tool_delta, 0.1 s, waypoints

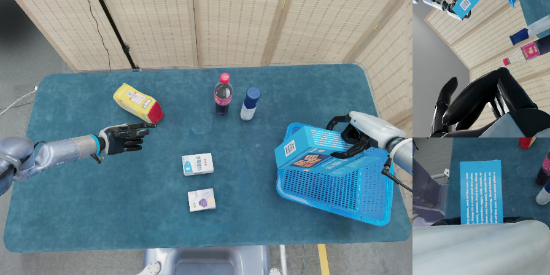R 305 570 190, -70 71 -12, 1 18 98, 53, tips -14 90 122, -28 133 141, -30 78 91, -45 81 82, -56 79 62. L -173 635 260, 92 -23 32, 2 84 54, 81, tips 13 78 133, 28 146 141, 27 78 85, 41 83 72, 58 79 64. Camera 875, -1 94 35, 100 2 0

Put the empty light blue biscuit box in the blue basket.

R456494487496479485454t500500500 L500501499499500499508t500501499i500500500
